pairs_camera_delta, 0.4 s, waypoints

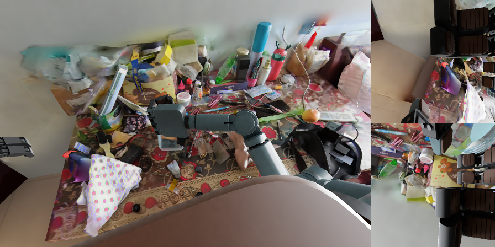R -55 -39 639, 23 -54 81, 95 32 -5, 29, tips -73 -76 105, -75 -112 112, -53 -126 111, -14 -81 61, 5 -92 53. L -482 121 444, -17 48 86, 48 -72 49, 114, tips -78 57 118, -103 184 107, -79 197 103, -12 82 61, 8 92 53. Base. Head -22 49. Camera 627, 0 -65 -76

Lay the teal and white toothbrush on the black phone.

R: position x=+1 y=-39 z=-39 rotation rx=-3.2 ry=+3.1 rz=-0.2 grip=+2 thumb thumb_x=+0 thumb_y=+0 thumb_z=+0 index index_x=+0 index_y=+0 index_z=+0 ring ring_x=+0 ring_y=+0 ring_z=+0 little little_x=+0 little_y=+0 little_z=+0 | L: position x=+0 y=+0 z=+0 rotation rx=+0.0 ry=+0.0 rz=-0.1 grip=+2 thumb thumb_x=+0 thumb_y=+0 thumb_z=+0 index index_x=+0 index_y=-1 index_z=+0 middle middle_x=+0 middle_y=-1 middle_z=+0 ring ring_x=+0 ring_y=+0 ring_z=+1 little little_x=+0 little_y=+0 little_z=+0 | base forward=+0 left=+0 turn_left=+0.0 | head pan=+0.1 tilt=+0.0
